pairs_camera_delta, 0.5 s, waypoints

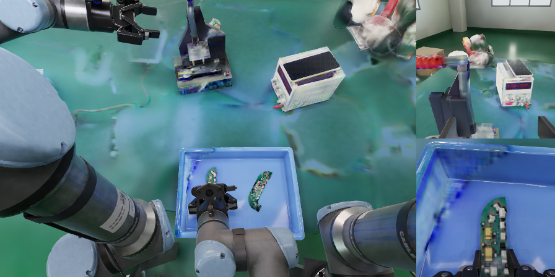R 13 172 734, 1 -19 98, 99 -12 -3, 32. L -135 -314 642, 95 -4 32, 17 90 -41, 87. Camera 764, -7 -40 -91

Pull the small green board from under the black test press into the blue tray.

R: position x=+0 y=+1 z=+1 rotation rx=+0.0 ry=+0.1 rz=+0.0 grip=+28 | L: position x=+0 y=+0 z=+0 grip=+1
